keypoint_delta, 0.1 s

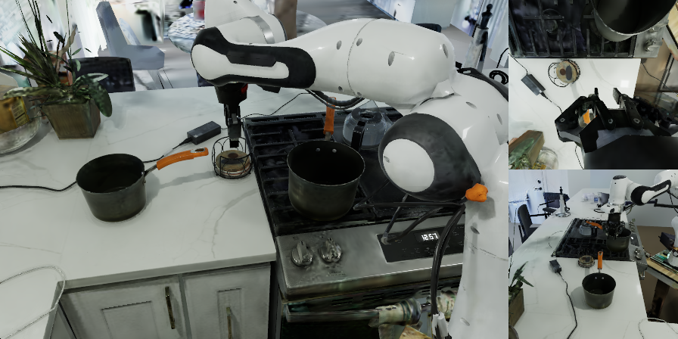R -51 544 841, 1 100 6, 16 6 -98, 39. Camera 762, 0 61 80, 100 0 0

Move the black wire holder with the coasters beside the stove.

R503503542490502497506499492
